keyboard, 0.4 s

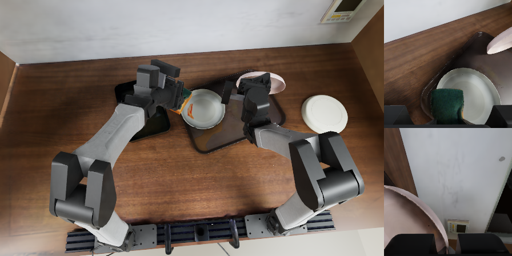R 263 607 436, 22 12 97, 1 -99 12, 2. L -56 664 373, 51 62 60, 83 -17 -53, 35. Camera 787, -1 93 37, 100 1 0

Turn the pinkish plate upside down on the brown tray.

R> a7 f15 s34 k4 j2 z12 L> x6
